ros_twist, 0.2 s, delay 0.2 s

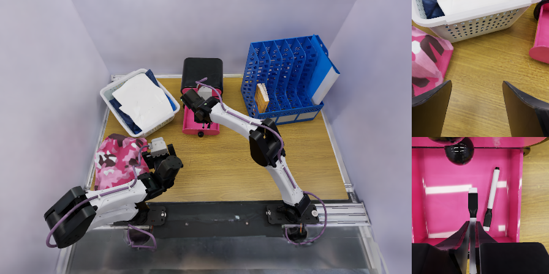R 423 47 88, 64 -4 -76, -4 -100 2, 8. L 248 230 103, 93 27 -24, 29 -96 4, 68. Camera -170 42 962, 49 0 -87, -1 -100 0

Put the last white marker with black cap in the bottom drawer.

right_twist: {linear: {x: 0.000, y: -0.002, z: -0.001}, angular: {x: 0.00, y: 0.02, z: -0.01}}
right_gripper: {position: 0.001}
left_twist: {linear: {x: 0.000, y: 0.000, z: 0.000}, angular: {x: 0.00, y: 0.00, z: 0.00}}
left_gripper: {position: 0.068}
